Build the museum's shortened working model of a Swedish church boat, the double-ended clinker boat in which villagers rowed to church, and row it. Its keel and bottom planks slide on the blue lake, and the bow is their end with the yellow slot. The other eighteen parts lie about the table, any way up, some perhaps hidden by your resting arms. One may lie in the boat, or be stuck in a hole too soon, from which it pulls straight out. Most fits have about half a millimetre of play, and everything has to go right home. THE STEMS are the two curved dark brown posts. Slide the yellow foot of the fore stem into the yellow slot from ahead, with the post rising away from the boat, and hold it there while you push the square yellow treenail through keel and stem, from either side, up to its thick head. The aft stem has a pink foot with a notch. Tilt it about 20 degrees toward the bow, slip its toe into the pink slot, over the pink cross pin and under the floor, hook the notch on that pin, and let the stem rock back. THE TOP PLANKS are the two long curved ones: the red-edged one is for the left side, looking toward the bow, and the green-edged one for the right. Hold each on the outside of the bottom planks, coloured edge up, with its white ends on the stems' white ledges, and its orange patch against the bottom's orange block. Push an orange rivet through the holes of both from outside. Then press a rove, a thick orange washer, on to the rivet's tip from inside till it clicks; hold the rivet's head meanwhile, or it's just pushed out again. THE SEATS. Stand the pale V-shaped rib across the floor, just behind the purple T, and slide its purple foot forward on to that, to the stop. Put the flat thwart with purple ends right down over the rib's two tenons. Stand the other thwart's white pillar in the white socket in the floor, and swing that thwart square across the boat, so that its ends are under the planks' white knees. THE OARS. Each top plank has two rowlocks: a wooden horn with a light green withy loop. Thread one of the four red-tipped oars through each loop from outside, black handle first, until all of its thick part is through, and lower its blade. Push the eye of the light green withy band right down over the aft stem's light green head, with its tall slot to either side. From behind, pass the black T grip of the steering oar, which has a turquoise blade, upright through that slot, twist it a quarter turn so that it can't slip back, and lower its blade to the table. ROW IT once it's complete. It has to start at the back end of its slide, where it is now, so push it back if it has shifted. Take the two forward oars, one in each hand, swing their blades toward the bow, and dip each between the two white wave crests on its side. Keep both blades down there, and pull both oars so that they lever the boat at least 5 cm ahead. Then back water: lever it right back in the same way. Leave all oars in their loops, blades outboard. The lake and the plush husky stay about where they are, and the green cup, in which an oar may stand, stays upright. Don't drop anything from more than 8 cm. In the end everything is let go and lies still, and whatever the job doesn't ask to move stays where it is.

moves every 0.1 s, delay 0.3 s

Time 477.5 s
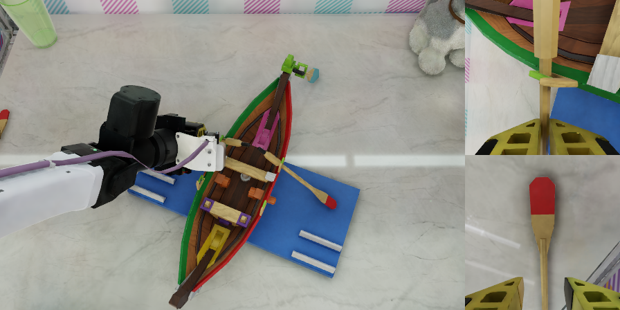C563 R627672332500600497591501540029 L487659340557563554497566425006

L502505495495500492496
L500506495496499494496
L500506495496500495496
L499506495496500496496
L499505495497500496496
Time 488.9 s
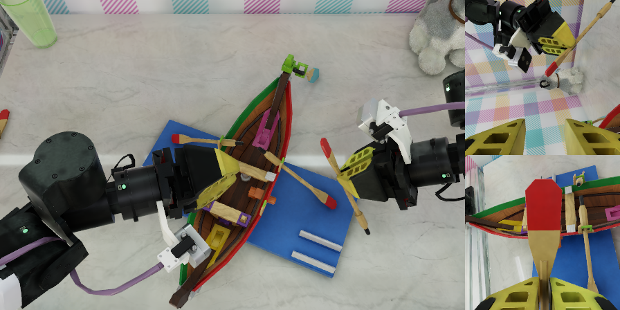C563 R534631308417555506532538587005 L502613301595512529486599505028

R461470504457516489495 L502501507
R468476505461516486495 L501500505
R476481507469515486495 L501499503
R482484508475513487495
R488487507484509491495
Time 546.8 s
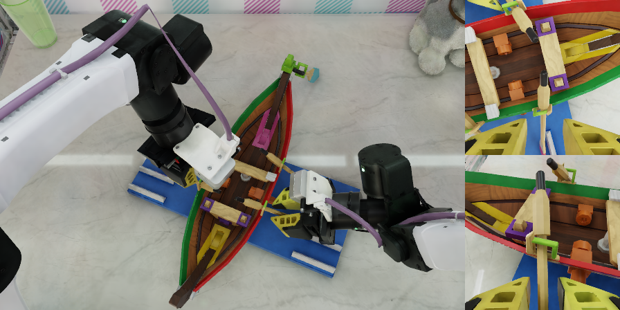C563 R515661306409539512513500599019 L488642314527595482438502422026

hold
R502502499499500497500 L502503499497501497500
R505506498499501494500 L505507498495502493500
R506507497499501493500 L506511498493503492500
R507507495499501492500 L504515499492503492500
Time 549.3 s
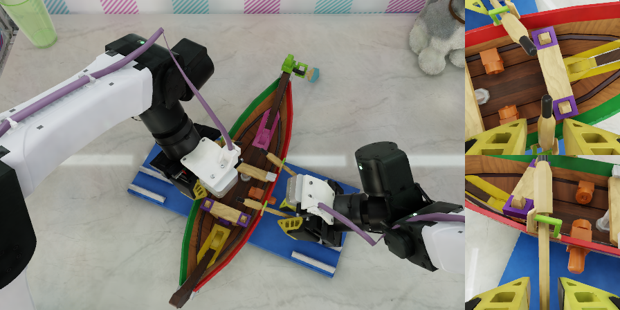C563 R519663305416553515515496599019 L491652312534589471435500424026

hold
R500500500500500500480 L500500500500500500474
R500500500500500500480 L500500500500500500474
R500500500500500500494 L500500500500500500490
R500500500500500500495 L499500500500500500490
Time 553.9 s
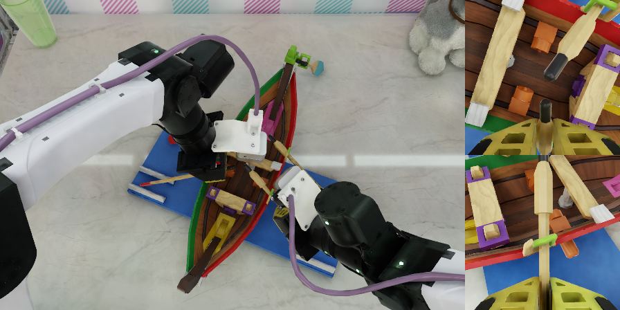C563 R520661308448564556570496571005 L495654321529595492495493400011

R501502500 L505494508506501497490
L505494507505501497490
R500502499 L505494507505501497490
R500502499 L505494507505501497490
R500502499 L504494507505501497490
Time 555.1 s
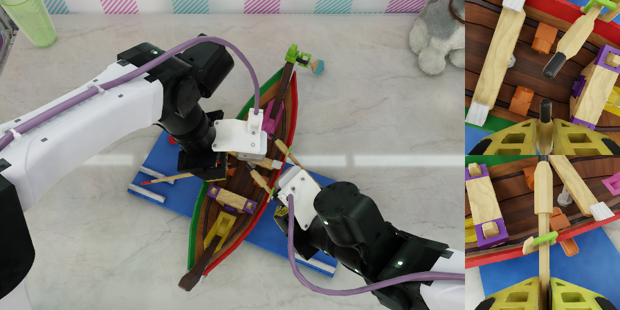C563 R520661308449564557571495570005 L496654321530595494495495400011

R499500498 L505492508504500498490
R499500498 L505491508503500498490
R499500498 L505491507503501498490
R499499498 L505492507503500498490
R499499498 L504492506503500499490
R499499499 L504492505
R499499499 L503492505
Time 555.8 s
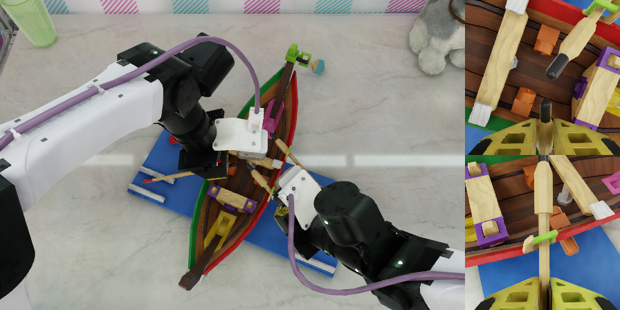C563 R520662308449565557571495570005 L496653322531595495495496400011

R498499499 L502494504
R498499498 L499497504
R498499499 L498498504
R498499499 L498498504
R498499499 L499499503
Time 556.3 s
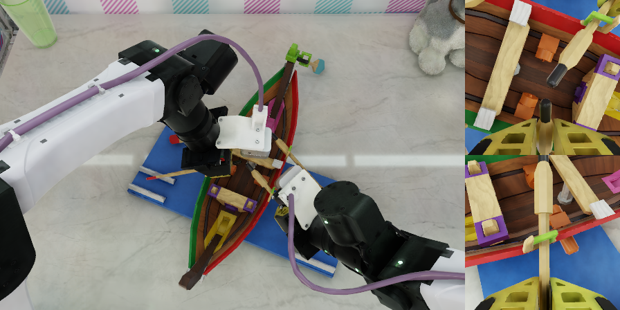C563 R520662308449565557571495570005 L498652322532595496494498400011

R498499499 L499500503
R498499499 L499500502
L499500502
L500500502
L499500502
L499500502
L500500502
hold
hold
L499500502
L499500502
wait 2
R495491506508502508495 L504497503502499491490
R491482511515505516495 L508494506503498483490
R494494506514505515495 L502496503502497482490
R499507500511505511495 L496497499501496482490
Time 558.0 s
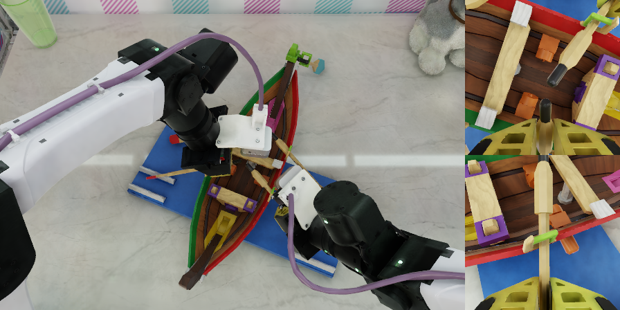C563 R520662308449565557572495570005 L498652323532595496494498400011

R500505501508504507495 L496498498500497487490
R501501502506504505495 L497499498500498491490
R502501502504503502495 L498500498499499495490
R503502501503502501495 L498500498499499496490
R503502501503502501495 L498500497499500496490
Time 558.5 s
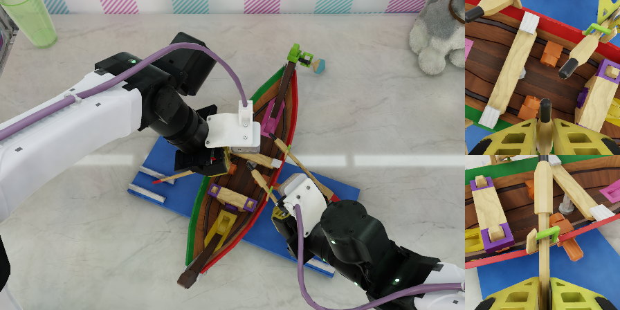C563 R519662308444553564574497567005 L497651323545589499498500400011

R503502501503502501495 L498500498499500496490
R503501501502502501495 L498500498499500497490
R502501501 L499500497
L499501497
L499501498
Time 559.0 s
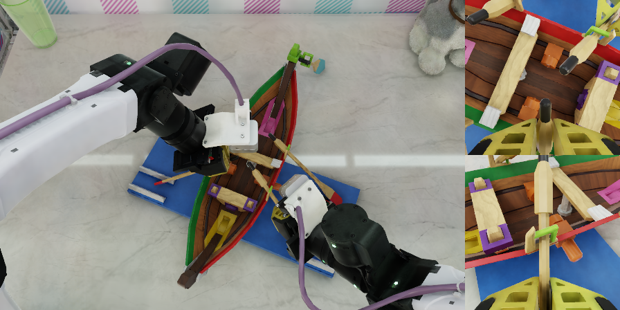C563 R519662309444551566575496566005 L497651323548588499498500400011

L499501498
L499501498
L499501498
L499501498
L499501498
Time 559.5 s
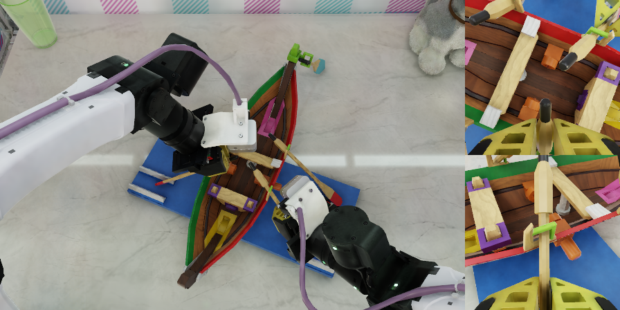C563 R519663309445550566575496566005 L497651323549587499499500400011

L499501498
L499501498
L499501498
L499501498
L499501498
L499501498
L499501498
L499501498
L499501498
L499501498
R497499496501491500495 L498501493499506500490
R494499491501481500495 L497501489499511500490
R494500490501477500495 L496501487499514500490
R495500490500475500495 L498501486499515500490
R494500487500477500495 L499500484498516500490
R493500485500479500495 L499500483498516500490
R493500483500480499495 L499499483498517500490
R494500484500481499495 L498499482498517500490
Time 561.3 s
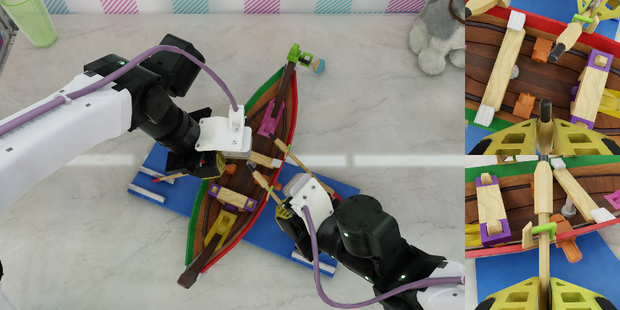C563 R519663309436550559566496575005 L495651321549587495488501401011

R494500483501480499495 L497500482498518500490
R495501483500480498495 L497500482498518500490
R495501483500481498495 L496500482498518500490
R495501484500481498495 L496500482498518500490
R495501484499481498495 L496500482498518500490
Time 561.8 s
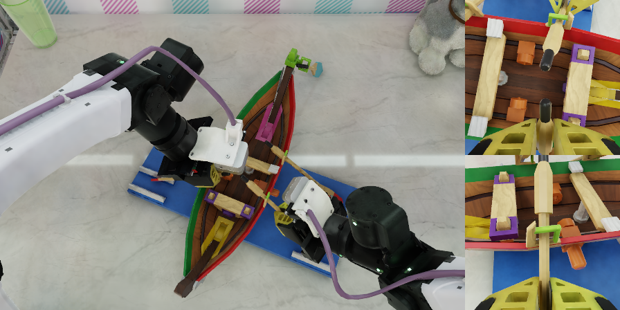C563 R518663306427549548553496585005 L494651317547587488472501404011

R495501484499481499495 L496500482498518500490
R495501484499481499495 L496500482498518501490
R495501485499481499495 L496500482498518501490
R495501485498481499495 L497500482498518501490
R494501485498481499495 L497500481498518501490
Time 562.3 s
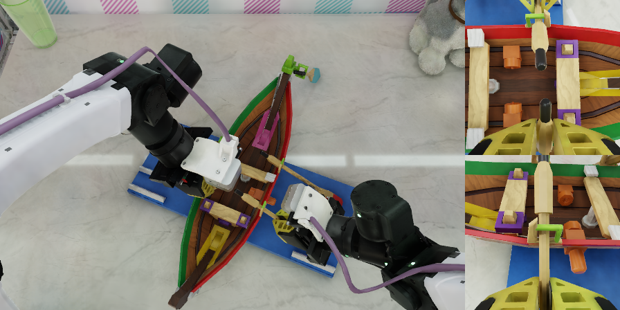C563 R517663303421549536539495592005 L492651312544587480457501410011

R494501485499481499495 L496500481498519501490
R495501485499481499495 L495500481498519501490
R495499488499483499495 L496500483498518501490
R495499491499485499495 L497500484498516501490
R496499493499489500495 L499500487499513501490
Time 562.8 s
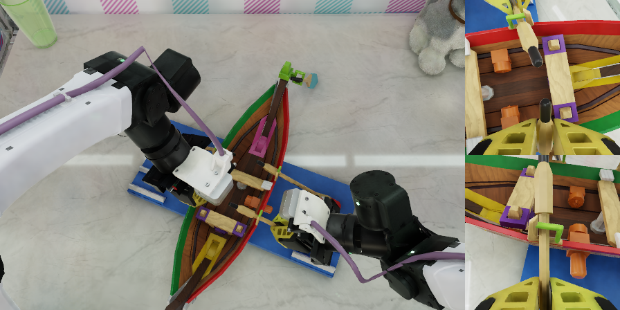C563 R515663300416549524524495597005 L489651308541587473444501417011

R497499495499491500495 L500500490499510501490
R498499496499493500495 L501500492499508501490
R498499496499494500495 L501500493499507501490
R498499497500495500495 L501500493499507501490
R498499497500495499495 L501500493499507501490
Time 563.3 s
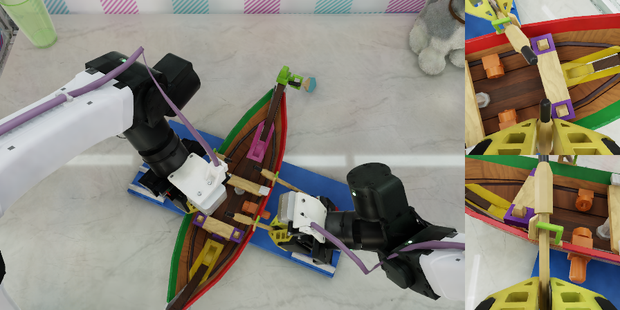C563 R514663298414550515515496599005 L488651305538587469436501423011

R499499497500495499495 L502500494499506501490
R499499498499496500495 L502500496499504501490
R499499498 L502500497
L502500498
L502500499
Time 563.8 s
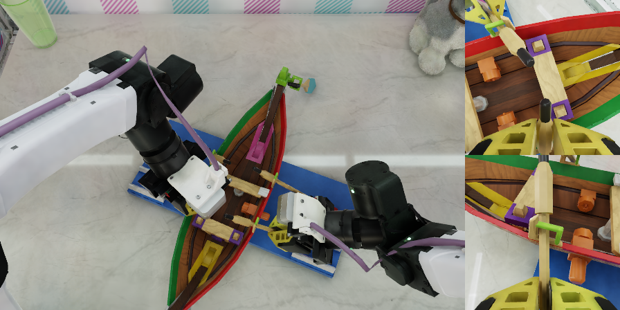C563 R514663298414550513512496599005 L488651304536587467432500427011

hold
hold
hold
hold
hold
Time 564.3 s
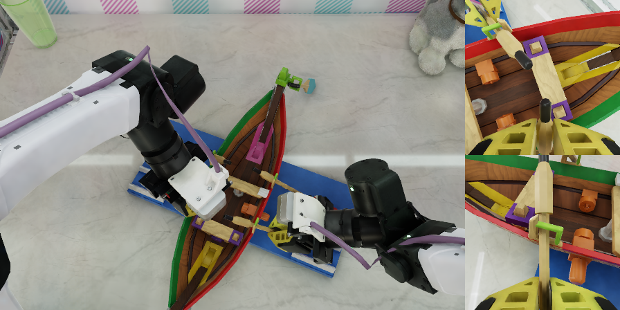C563 R514663298414550511511496599005 L488651303535588466431500428011

hold
R500498503501507500495 L504500505499492499490
R500497507501514501495 L506500510499484499490
R501497507501518501495 L507500511499479499490
R502497507501521501495 L506500511500477499490
R503497507501522500495 L504500509500477499490
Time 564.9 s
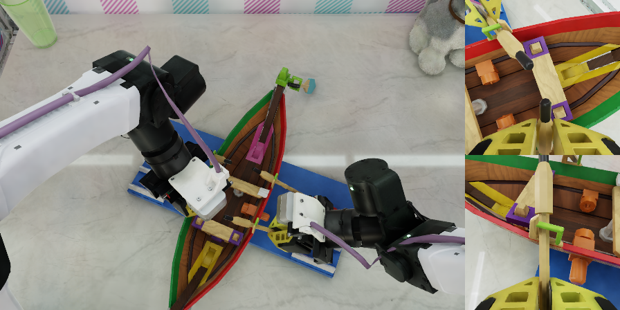C563 R514663298414550511511496599005 L488651303535588467432500427011

R504498507501523501495 L503499510501477498490
R505498510501522501495 L504499513501478498490
R506498513501522501495 L504499515501480498490
R508499515500523501495 L504499518501480498490
R510500515500524501495 L504499519502481497490
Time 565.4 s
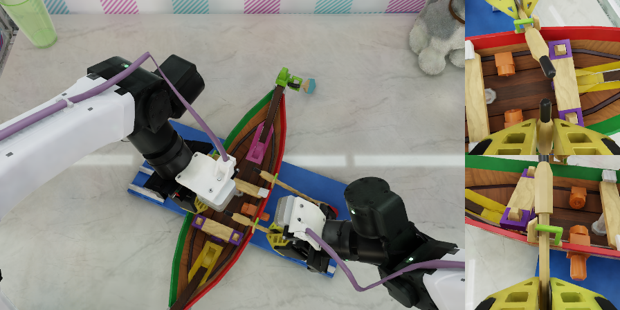C563 R514663297417550525526496596005 L490651305540588473448498415011

R511500516500524501495 L505499520502481497490
R511500516500524501495 L505499520502481498490
R511501515500524501495 L505499520502480498490
R512501515500524501495 L504499521502480498490
R512501514500524501495 L503500522502480498490
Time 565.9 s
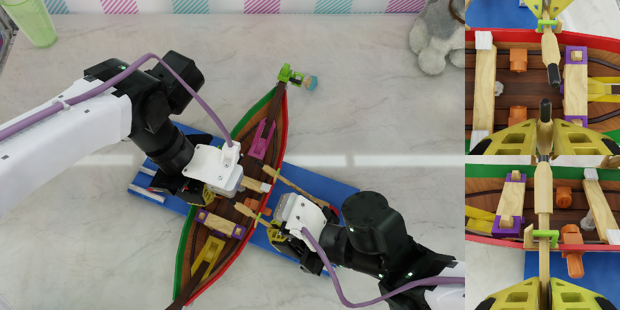C563 R514662300423550539542495591005 L492651309544587479463497407011

R512502514499523501495 L502500521502480499490
R512502513499523502495 L501500521502480499490
R512502513499523502495 L501501521502480499490
R512502513500523502495 L501500522503480499490
R512502513500522502495 L501501521503481499490
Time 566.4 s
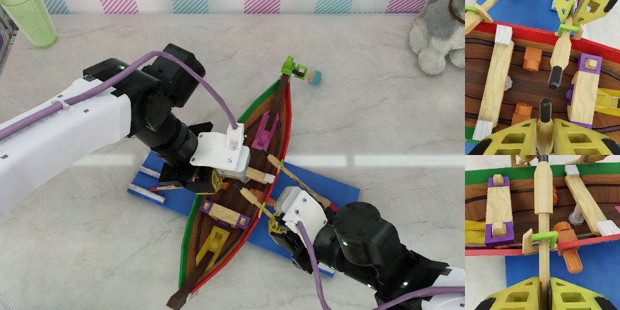C563 R516662303432550553559494581005 L494651314547587487479497402011

R511502511499518501495 L500501518503483500490
R511502510499517501495 L500501517502484500490
R511502510499518501495 L500501517502484500490
R511502509499517501495 L500501516502485500490
R509502509498516501495 L501501516503485500490
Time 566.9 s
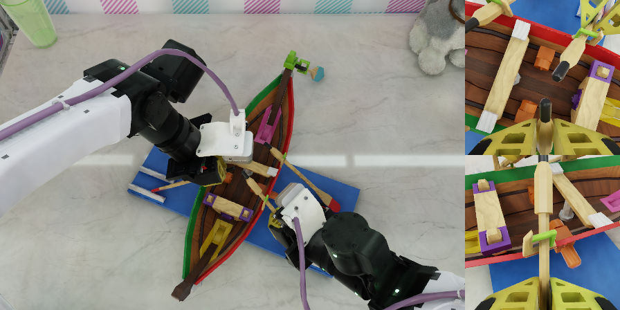C563 R517662306441549564571494570005 L496651319549587494493497400011

R506502507498515501495 L501502515502486500490
R506502506498513501495 L499502513503488500490
R505502504499510501495 L498502511502490501490
R505502503498508501495 L497503509502492501490
R505502503498507501495 L496503508502492501490
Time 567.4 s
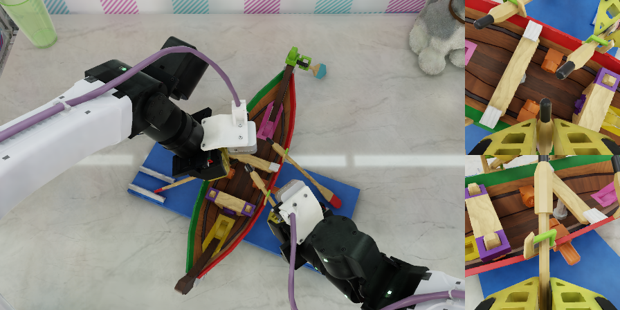C563 R517662307448549570578494563005 L497650321550587499502497400011

R505502503498506501495 L496503508502493501490
R505502502499506501495 L496503507502493501490
R504502502499505501495 L496503506503495501490
R504502501499505501495 L496503505503496501490
R504502501499504501495 L497503504502497501490
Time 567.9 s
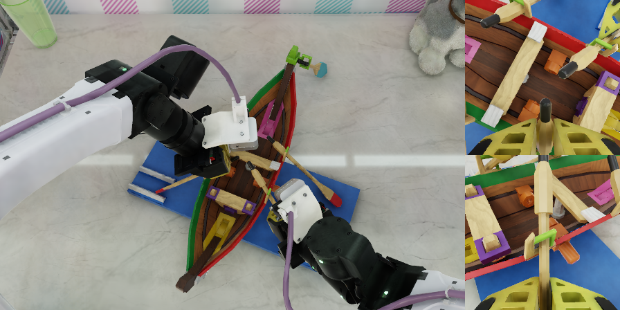C563 R518662308451550572580494559005 L497650322550587501507497400011

R504502500499504501495 L497503503
R504502500 L497502502
R503502500 L497502501
R502502499 L497502500
R502502499 L497502500
